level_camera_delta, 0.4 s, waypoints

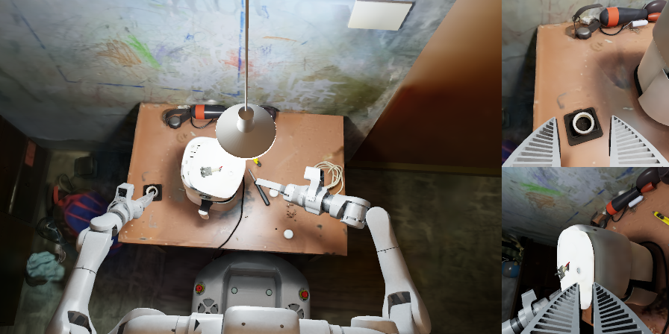R 57 1294 397, -80 45 40, 51 86 6, 16. L -391 1476 410, 12 80 59, 98 0 -20, 67. Camera 1616, 1 94 33, 100 -2 0

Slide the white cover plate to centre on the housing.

R496507493532491489514 L500500500500500500501
